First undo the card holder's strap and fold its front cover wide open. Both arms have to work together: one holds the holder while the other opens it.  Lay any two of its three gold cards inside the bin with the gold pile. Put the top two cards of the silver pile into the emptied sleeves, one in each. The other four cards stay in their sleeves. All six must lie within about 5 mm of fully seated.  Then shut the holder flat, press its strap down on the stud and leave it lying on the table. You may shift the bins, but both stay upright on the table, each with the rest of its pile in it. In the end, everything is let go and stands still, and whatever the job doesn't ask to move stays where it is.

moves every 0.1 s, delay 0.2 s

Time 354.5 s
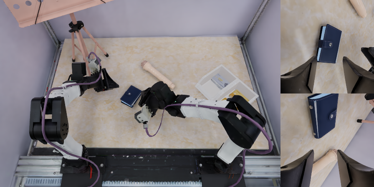C561 R495718364433564539445423533043 L461715380570553548568431477049

R494490506504500502500 L499503502
R496495504 L499504502
R497497503 L499504501
L499504501
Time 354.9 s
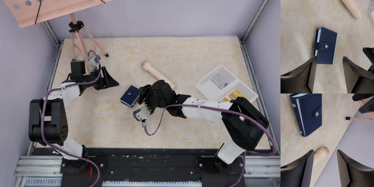C561 R493713366430559542449419529043 L462714380571551548568431474049

R500503500 L499505500
R501505499 L499505500
R501505499 L499505499
R501505499 L499505499
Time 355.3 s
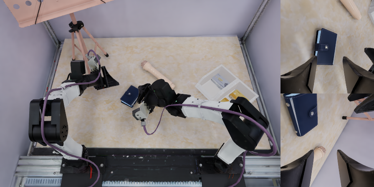C561 R493712366430558542449418527043 L462714380571551549568431474049

R501505499 L499504499
R501505499 L499504499
R501504499 L499503499
R501503499 L499502499
R501502499 L499502499
